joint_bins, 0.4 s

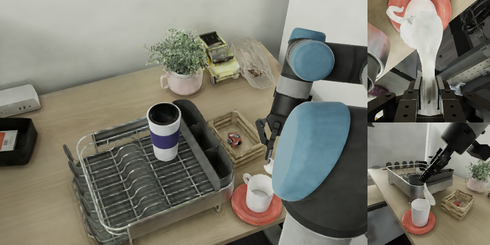R joints -214 -79 101 -79 -84 11, 418 -91 205, -38 38 -84, -72 -69 1, 15. Camera -48 353 972, 63 -28 -73, -40 -92 0

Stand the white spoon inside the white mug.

129 132 124 138 131 132 0
